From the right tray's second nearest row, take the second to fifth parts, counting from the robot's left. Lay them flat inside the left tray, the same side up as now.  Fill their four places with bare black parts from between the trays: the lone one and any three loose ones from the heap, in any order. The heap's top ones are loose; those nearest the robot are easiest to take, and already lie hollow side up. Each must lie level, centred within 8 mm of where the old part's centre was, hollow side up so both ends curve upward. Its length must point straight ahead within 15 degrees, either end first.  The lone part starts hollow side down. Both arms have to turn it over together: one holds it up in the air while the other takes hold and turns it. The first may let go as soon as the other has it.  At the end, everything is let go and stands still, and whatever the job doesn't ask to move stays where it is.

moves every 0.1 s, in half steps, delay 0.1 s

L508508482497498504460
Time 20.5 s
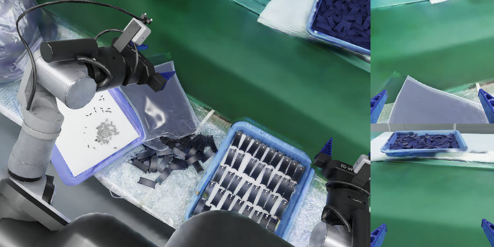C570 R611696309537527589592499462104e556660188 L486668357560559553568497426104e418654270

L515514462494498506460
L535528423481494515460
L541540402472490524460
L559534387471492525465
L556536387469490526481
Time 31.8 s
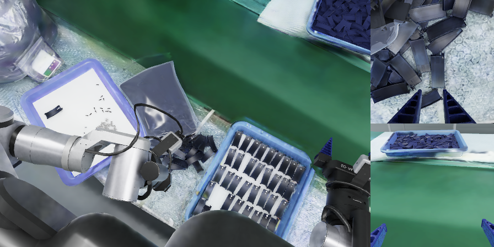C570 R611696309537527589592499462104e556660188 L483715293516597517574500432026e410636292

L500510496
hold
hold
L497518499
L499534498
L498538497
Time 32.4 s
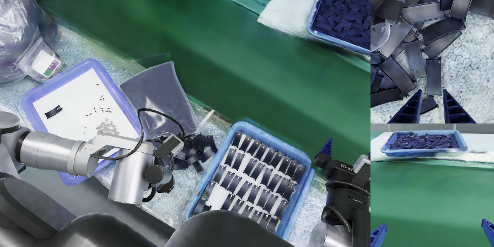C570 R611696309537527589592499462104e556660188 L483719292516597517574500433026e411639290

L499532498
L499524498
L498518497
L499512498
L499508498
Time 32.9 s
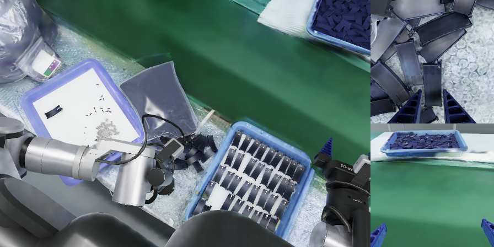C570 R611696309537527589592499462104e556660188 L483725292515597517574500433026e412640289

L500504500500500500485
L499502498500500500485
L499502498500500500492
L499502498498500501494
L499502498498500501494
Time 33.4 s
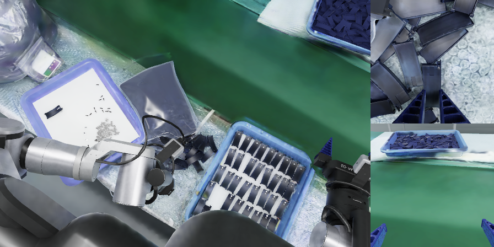C570 R611696309537527589592499462104e556660188 L483725292515597517574500433017e412641289

L500502500500500500494
L500488500500500500504
L500474500
L503452501
L505438504
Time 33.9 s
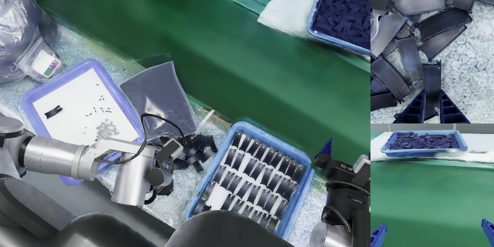C570 R611696309537527589592499462104e556660188 L482721291514598516574500433017e412639290

L506444503
L505456504
L504476503
L505490504e501504497
L504498503e502506495
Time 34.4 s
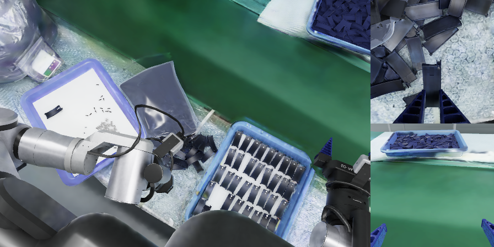C570 R611696309537527589592499462104e556660188 L483712292515598516574500433017e411637292

hold
hold
hold
L516490496
L534482488
L573484471498492501500
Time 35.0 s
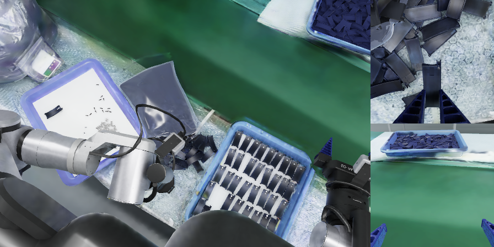C570 R611696309537527589592499462104e556660188 L486711291515598517575500433017e418641291

L597492460497486502500
L614496458497484502500
L614500458496482505500e643530498
L604508461497488502500e625510502
L592516467501494502500
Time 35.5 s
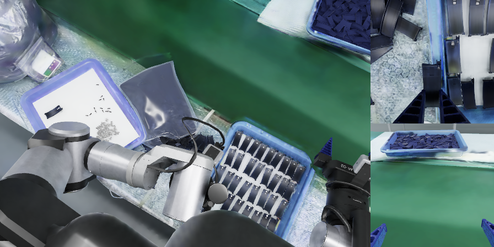C570 R611696309537527589592499462104e556660188 L513710279510598514583499445017e444651290

L563538477
L541554484e539496497
L516552496e518492508
L508540498
L502526499
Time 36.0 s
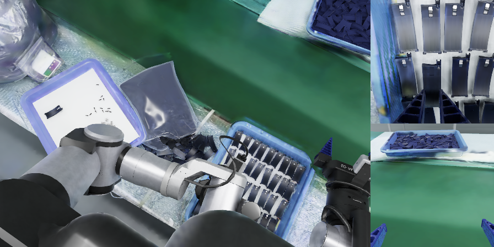C570 R611696309537527589592499462104e556660188 L523720276510598515584500446017e457651289

L501518497
L501512497e505490513
L501510497e505488518
L501502506500502500514
L499502503500502500507
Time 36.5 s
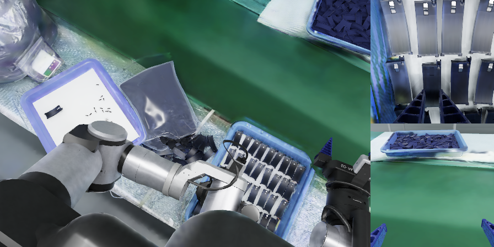C570 R611696309537527589592499462104e556660188 L523724275510598514584500446021e458650290

hold
hold
hold
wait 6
L500484500
L503468501
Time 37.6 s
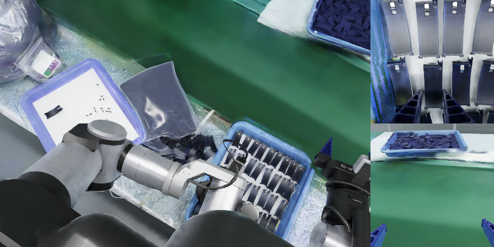C570 R611696309537527589592499462104e556660188 L522723275509599515584500446025e459649290

L521462497500498500500
L535466492
L542476488e548476512
L541486491500498500500e547472515
L525494500
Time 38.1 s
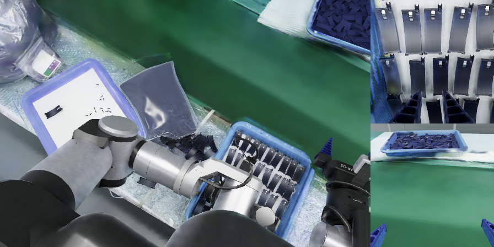C570 R611696309537527589592499462104e556660188 L530716274509599514585500447025e465647292

L506498499
hold
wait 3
L500514500
L500528500
L498534501
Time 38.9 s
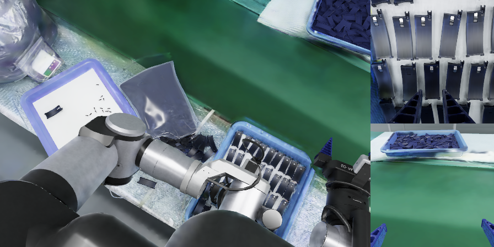C570 R611696309537527589592499462104e556660188 L531717274509598515585500447025e468645292

L499530498e503494505
L499522498e505490509
L500514504
L499510503
L501508502
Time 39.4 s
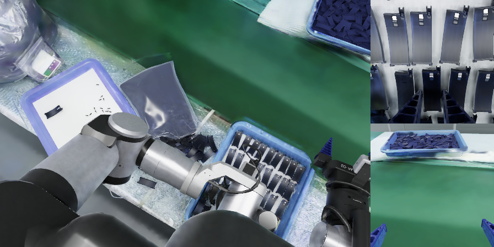C570 R611696309537527589592499462104e556660188 L531723273509599515585500447025e468645292

L500504500500500500486
L500502500500500500486
L499502498500500500492
L499502498500500500494
L499502498500500500494e501494506
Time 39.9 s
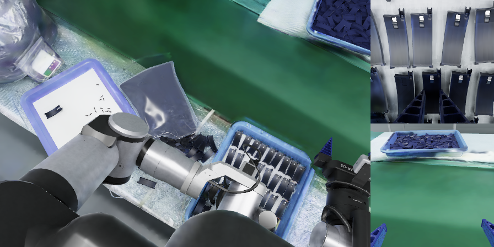C570 R611696309537527589592499462104e556660188 L531724274509599515585500447017e469645293

L499502498500500500494e501494506
L500478500500500500504
L499454498
L507440501
L507440501
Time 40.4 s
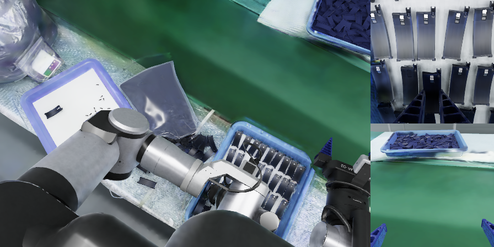C570 R611696309537527589592499462104e556660188 L530717273508599515585501448017e469643295

L505464502e509476520
L505486502e504482516
hold
hold
hold
